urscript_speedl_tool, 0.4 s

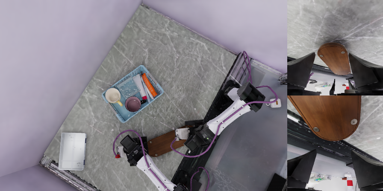R 320 1170 -11, 1 100 0, -11 0 99, 88. L 19 1168 -101, 1 100 -1, -11 1 99, 88. Camera 1233, 1 99 17, 100 -1 0

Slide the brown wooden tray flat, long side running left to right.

speedl(in_tool([0.005, 0.000, 0.031, 0.00, 0.00, 0.00]), a=5) # right
rq_move(0) # right
speedl(in_tool([-0.005, -0.001, 0.035, -0.02, -0.01, -0.01]), a=5) # left
rq_move(0) # left
